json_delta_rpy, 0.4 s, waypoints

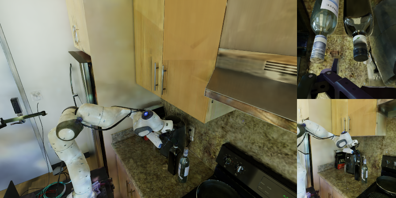R 621 -114 340, 59 6 -80, -8 100 2, 88. Camera 78 -812 1056, 41 81 -42, 89 -46 0

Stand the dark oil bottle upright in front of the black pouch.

{"arm": {"position": {"x": 0.6, "y": -1.1, "z": -6.6}, "rotation": {"roll": -0.3, "pitch": 2.1, "yaw": -0.5}}}
